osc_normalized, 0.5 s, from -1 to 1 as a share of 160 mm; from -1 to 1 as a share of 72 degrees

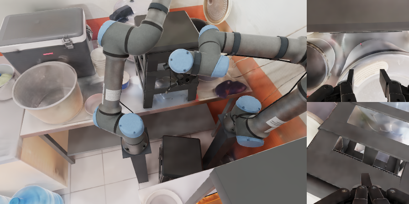R 186 50 415, 70 -19 -69, -11 93 -36, 0. L 606 46 483, 0 0 -100, 0 100 0, 40. Camera -468 275 1067, 56 -10 -82, -19 -98 -1

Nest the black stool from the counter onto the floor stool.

[0.039, 0.002, -0.005, 0.000, 0.000, 0.000, 1.00, -0.044, -0.008, -0.190, 0.003, 0.050, 0.001, 0.09]
